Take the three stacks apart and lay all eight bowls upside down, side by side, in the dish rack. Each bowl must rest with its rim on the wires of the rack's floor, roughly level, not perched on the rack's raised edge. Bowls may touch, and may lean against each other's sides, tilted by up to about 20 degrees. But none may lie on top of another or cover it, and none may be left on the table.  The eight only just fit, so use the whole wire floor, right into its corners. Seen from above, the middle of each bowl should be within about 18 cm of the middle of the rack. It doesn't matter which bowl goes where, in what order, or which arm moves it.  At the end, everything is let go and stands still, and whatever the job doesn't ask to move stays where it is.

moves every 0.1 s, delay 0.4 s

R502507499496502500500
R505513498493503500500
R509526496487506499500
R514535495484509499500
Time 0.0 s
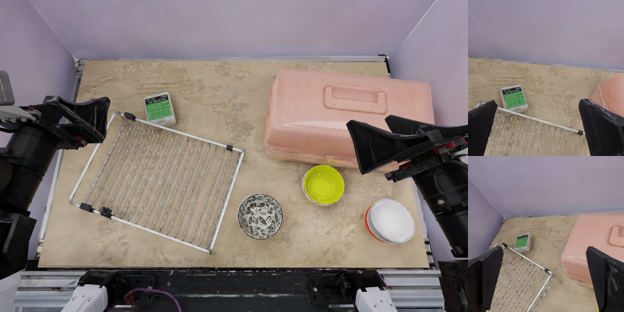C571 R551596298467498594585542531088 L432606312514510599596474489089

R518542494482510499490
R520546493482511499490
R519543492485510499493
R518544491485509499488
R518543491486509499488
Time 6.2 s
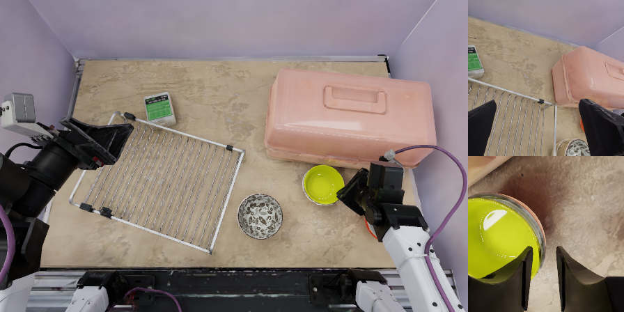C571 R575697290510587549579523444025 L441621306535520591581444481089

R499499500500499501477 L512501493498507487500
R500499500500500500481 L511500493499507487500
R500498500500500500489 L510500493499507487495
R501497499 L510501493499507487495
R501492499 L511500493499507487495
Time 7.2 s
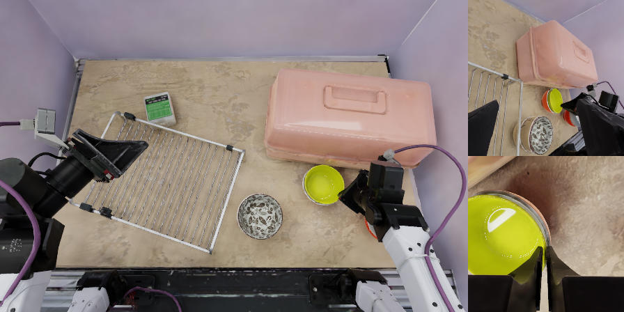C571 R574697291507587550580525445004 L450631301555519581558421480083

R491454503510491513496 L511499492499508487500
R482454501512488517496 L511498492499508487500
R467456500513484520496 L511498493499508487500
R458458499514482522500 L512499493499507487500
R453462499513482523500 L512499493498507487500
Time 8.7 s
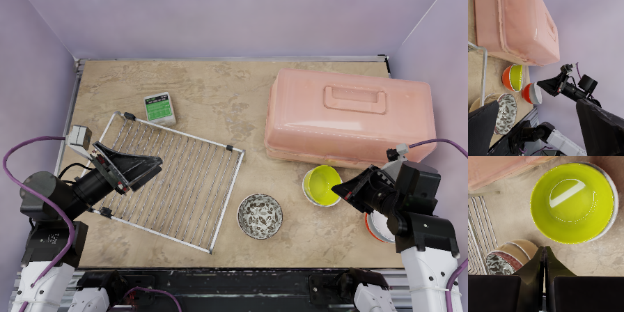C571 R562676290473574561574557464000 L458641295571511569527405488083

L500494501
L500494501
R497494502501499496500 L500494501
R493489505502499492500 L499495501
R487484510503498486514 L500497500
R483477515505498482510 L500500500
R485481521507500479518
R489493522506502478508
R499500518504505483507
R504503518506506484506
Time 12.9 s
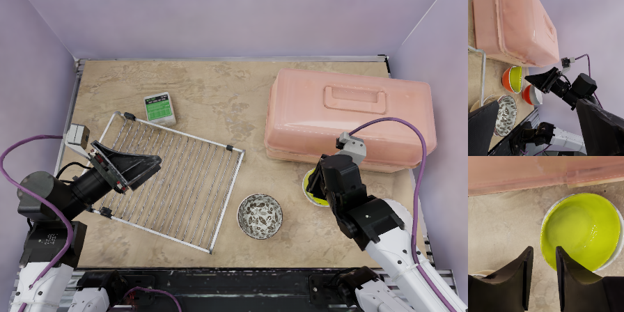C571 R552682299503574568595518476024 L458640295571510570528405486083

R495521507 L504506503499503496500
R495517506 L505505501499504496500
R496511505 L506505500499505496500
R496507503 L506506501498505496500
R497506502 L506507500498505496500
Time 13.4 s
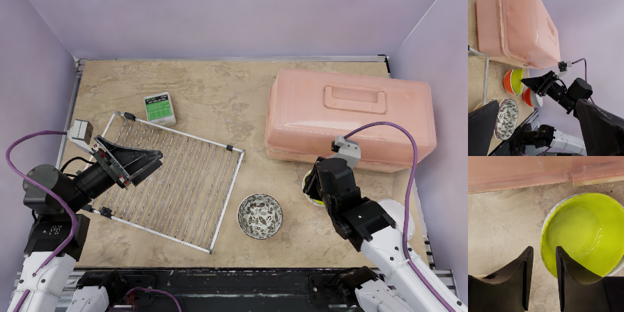C571 R551687299502573568596519477024 L458642299571511569527404488083

R498507500 L506507500498505496500
R499508499499501501494 L507507499498505496500
R499508499499501501494 L507507499498505496500
R499507499499501501477 L507507499498505496500
R499504499500501501481 L506506499498505496500
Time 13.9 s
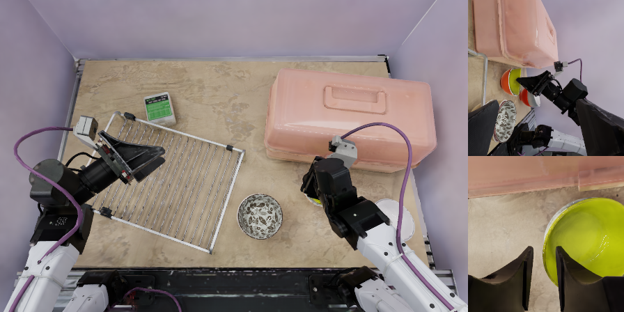C571 R550689301501572570596520478024 L459644301573510568524403489083

R499499500500501501489 L507506499499505496500
R500497499 L507506499499505496500
R501493498 L507507498498505495500
R502489498 L507506499498505495500
R503480496 L507506498498505496500
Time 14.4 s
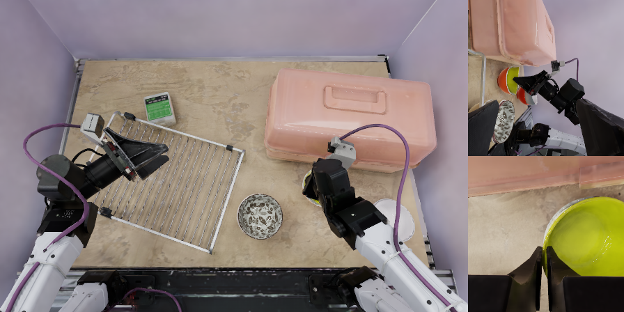C571 R550691301501572569595520477005 L460646303575509565521403490083

R505471495 L508505498498506496500
R504457497501499505496 L508505498499505496500
R501445500503499511496 L508505498499505496500
R493442502503498516496 L507504498499505496500
R484443501502496519496 L507504497499505496500
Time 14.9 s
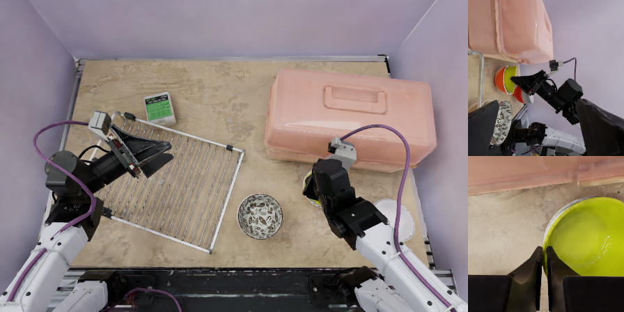C571 R550690300502573568595520477005 L462648305577508563517402492083

R479453499501495518496 L506503496498504497500
R473457498500495520496 L507503496498504497500
R469457499500495521496 L507503496498504497500
R472460500501496519496 L506504496498504497500
R467458503502496521496 L506504497498504497500
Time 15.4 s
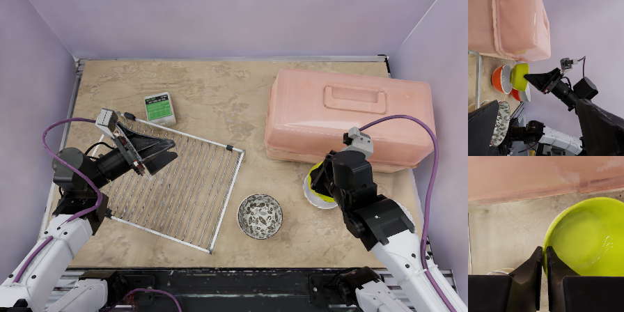C571 R549675301492571570592532477005 L464650307579507561514401493083

R463460503501495523496 L507502497499504496500
R467465502501495519496 L506502496499504497500
R462462504501494521496 L507502496499504497500
R459458505502494524496 L507501496499504497500
R465460506503495521496 L507501495499504497500
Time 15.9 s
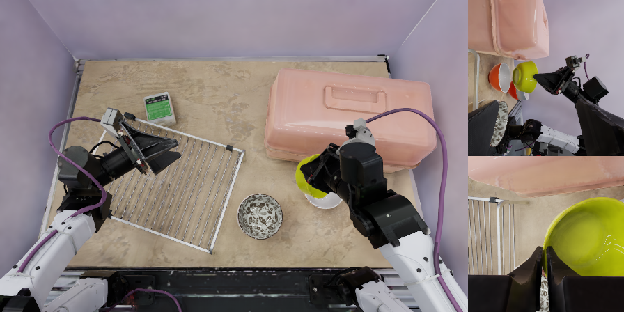C571 R540665301477568569584550479005 L465651308581506559512401495083

R461457508504494523496 L507502496498504497500
R457454509505493525496 L507501496498504497500
R463456509506494521496 L506500496499504497500
R459454509506493524496 L507500496499504497500
R456451509506493526496 L508498496499504496500
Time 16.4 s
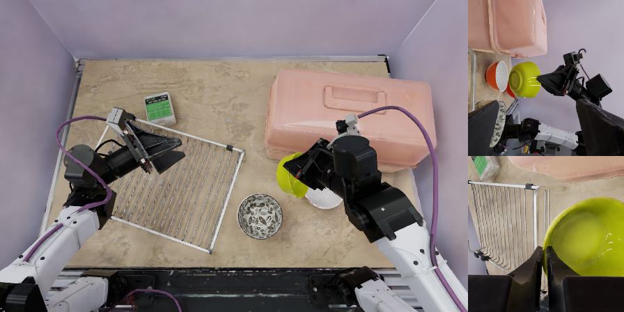C571 R529660301461565565573565478005 L468652308582505557509401495083

R463454509506494522496 L507498496499504497500
R461455509506493523496 L507498496499504497500
R463455508506493522496 L506497496500503497500
R464454508506492522496 L507496496500503497500
R465457507506492522496 L507497496500503497500
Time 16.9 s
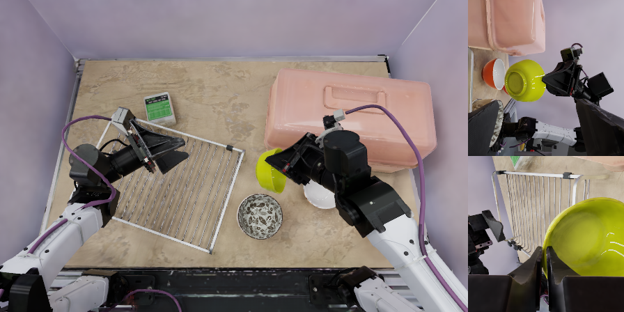C571 R517655303446557562558579479005 L470653309583504555507400497083

R470458506506492521496 L506497497499503497500
R473459505506493520496 L505497498499503497500
R477463502506493518496 L504497498499502498500
R481468501506493515496 L504496498500502498500
R484473500505493513496 L504495497501502498500
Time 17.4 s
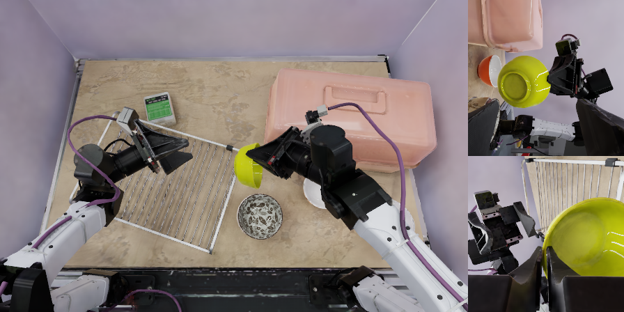C571 R506651305434547559543588479005 L472653308585503553505400498083

R485478499504493512496 L504495498501502498500
R485481498503493512496 L505495498
R485483497503493512496 L505496499
R488483496504494510496 L504495499
R491483496504495508496 L503495500
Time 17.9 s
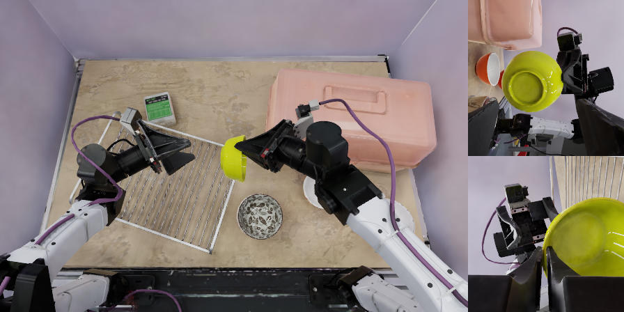C571 R500645308426535557530594481005 L473653308585503552504400500083

R494482496505496506496 L501495500
R495483496505496505496 L501495500
R496485496504496504496 L501495500
R496487496504496503496 L501495500
R497488496504496503496 L501495500
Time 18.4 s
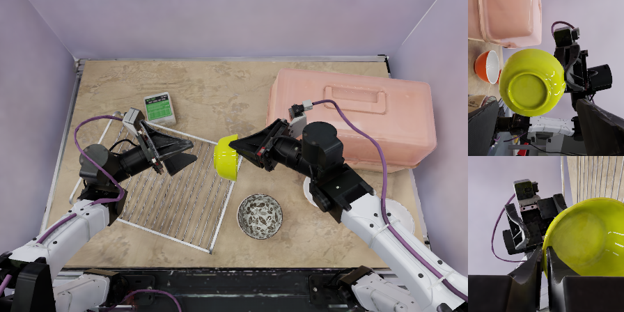C571 R497645308422530555523595481005 L474653307586503551504400500083

R498490497503497502496 L501496500
R498492498502498501496 L500497500
R500494500 L500498501
R500495501
R500495501
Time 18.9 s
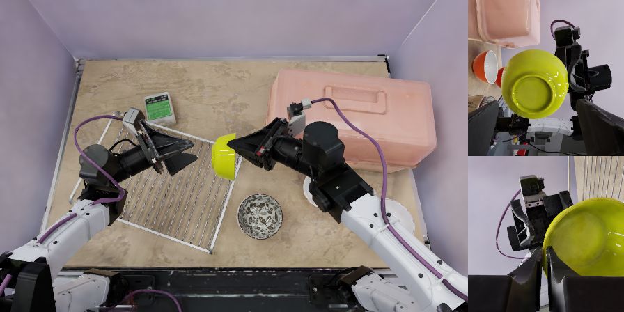C571 R496643307420526554521596484005 L474653307586502550503400499083

R501495501
R501495501
R500496501
R500496501
R501498501
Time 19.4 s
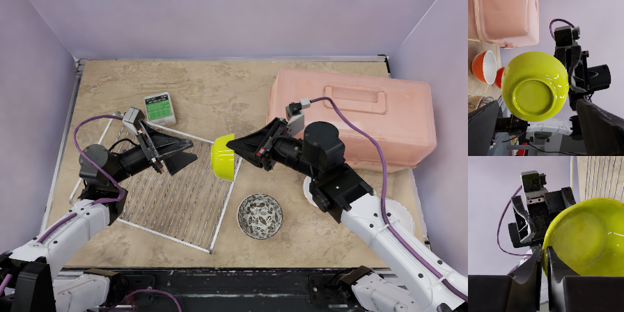C571 R496642307419525552520597484005 L474652307586501550502400499083

hold
R501502500
R501502500
hold
hold
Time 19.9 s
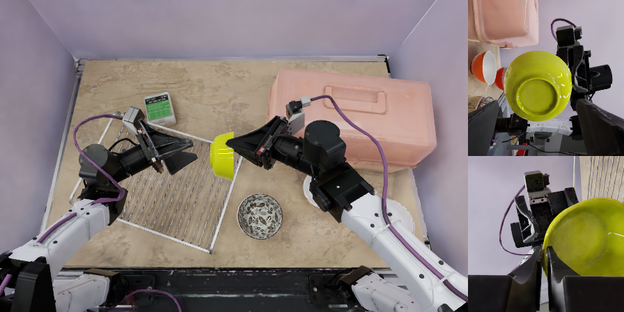C571 R495641307419524553520597486005 L474652307586501550502400499083

hold
hold
hold
L506502497499500500500
L511504494
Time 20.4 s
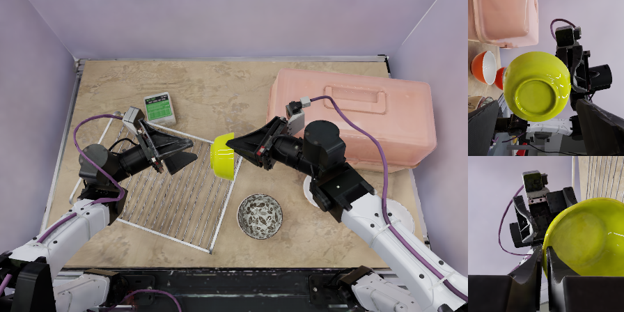C571 R495641307419525553520597485005 L475652307586501550502400499083

L516505492497500501500
L518506493497499501500
L516506496497498501500
L514505499497497501500
L510505501498497501500
L508505503498496501500
L507504503498497501500
L507504503498497501495
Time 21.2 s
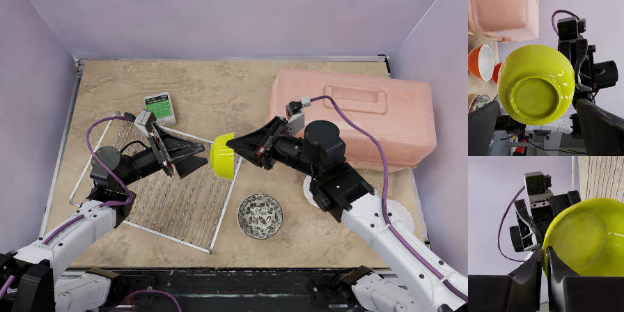C571 R495641307419525553520597485005 L482652305588502548502400500083

L506504503499498501495
L505504503499498501490
L506503503499498501493
L506501501500499501489
L506500500500500500493
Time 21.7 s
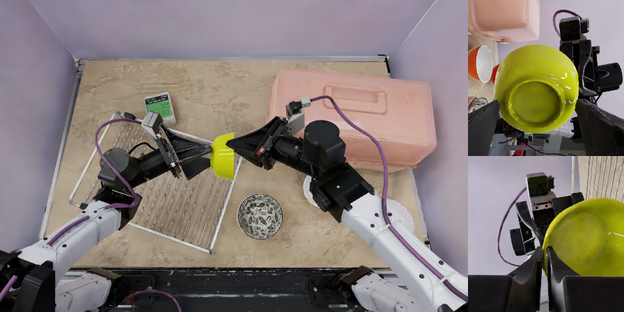C571 R496641307419525553520597485005 L485653304587503549502400501080

R498500498 L505500499500500500493
R497500498 L505500498
R497500497 L505500497
R497500497 L505500496
R497499497 L505500496
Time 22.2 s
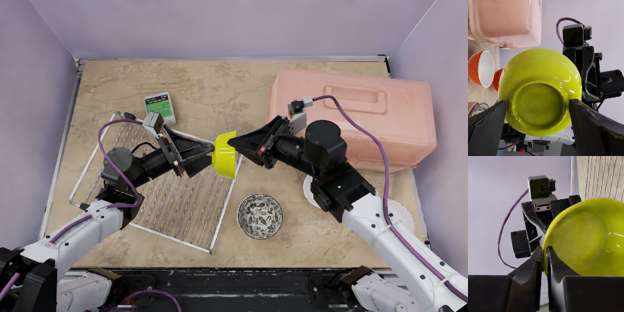C571 R496641308420525554521597485005 L486654306586504552503400502067

R497499497 L504500496
R497500497 L504499496500502500476
R496500497 L504500496500503500476
R496500496 L504500495501503500480
R495501496 L504500494501503500482
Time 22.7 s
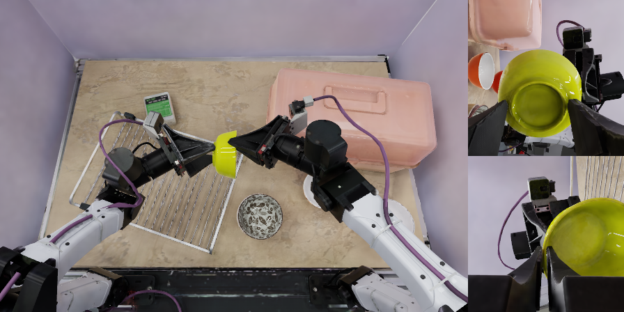C571 R497641308420526555521597485005 L486654307585504553503400502065

R495501496 L504500494501503501482
R495501496 L504500494501503501482
R495501496 L504500494501503501490
R495500496 L504500494501503501490
R495501496 L504500494501503500490
R495501496 L504499495501503500490
R495501496 L504499494501503501490
R495501496 L504499494501503501490
R495501496 L504500495501503501490
R495501496 L504499494501503500490
R495501496 L504499494501503500490
R495501496 L504500494501503501490
R495501496 L504499494501503501490
R495501496 L504499494501503500490
R495501496 L504500494501503501490
R495501496500498501515 L504499494501503501490
R495501496500498501515 L504500495501503501490
R495501496500498501514 L504500495501503501490
R501503502 L497500501
R504503506 L494502503
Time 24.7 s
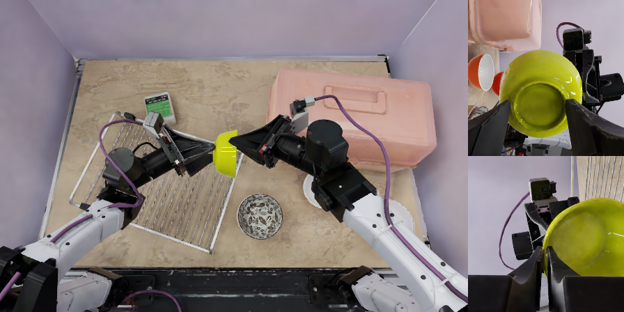C571 R497641308421525555521597485005 L486654307584504553503400502059

R504503506 L495501503
R504503506 L496501502
R509502506 L491501502
R514501505 L486501502
R523501503498504496500 L479501501500499505490
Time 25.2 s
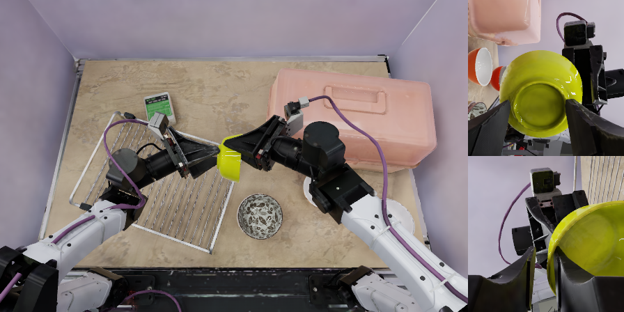C571 R495640306418524552520597486019 L489653305587503550503400501059

R532502501496505493500 L475499499500499509490
R541506494494507489500 L476497493501500514490
R547510488493507485500 L480495489502501518490
R540514485492505485500 L486496489502501517490
R540521483491505483500 L488501488501501519490
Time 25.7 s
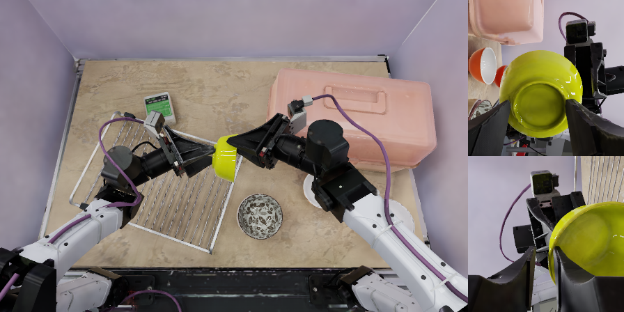C571 R497640307419524553519597485019 L485654305587506550506400501059

R541527482489505482500 L487508487500500520490
R538528482489505483500 L487510489499499519490
R541528481489505483500 L486508488500498520490
R541528480489505482500 L486507488501498521490
R538526481490505483500 L488506490501497519490
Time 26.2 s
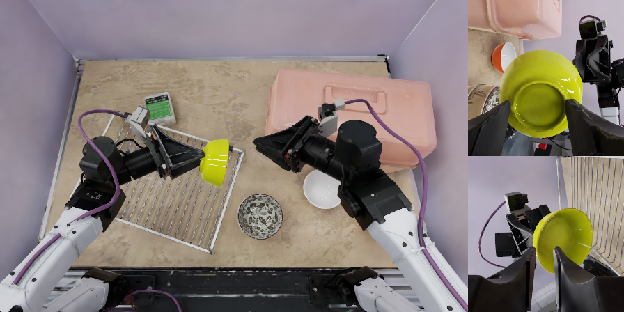C571 R512640306427535559528594479019 L479651301586520548525403496059

R541527480490506483500 L489507488502498520490
R542528478490506482500 L489509486502498522490
R539527480490506483500 L491508487501498520490
R541530479489506482500 L490507487502498521490
R541533477488506482500 L489507487503498522490
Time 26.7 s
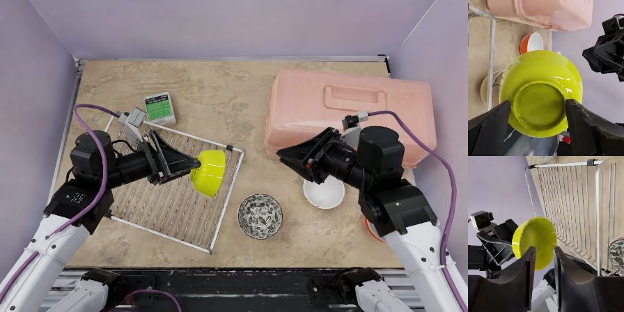C571 R525647302437550560539587469019 L475651297580537546545411494059

R539531478488506483500 L490507489503497520490
R540532476488506483500 L489507488503497520490
R541536473487506482500 L488508488503497521490
R537535474487505483500 L489507491503496520490
R539540472485506483505 L489507491504497521490
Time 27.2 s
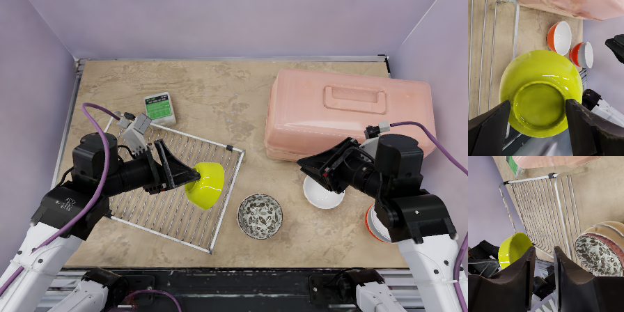C571 R538653298451561562547578460019 L474653290571554545564424490059

R540544470483505482505 L489508491505496522490
R536543470483505484500 L489508493505496520490
R538544470483506483500 L489509494505496520490
R537545469483505483500 L488511496505495521490
R534542470484505485500 L489510498505494520490
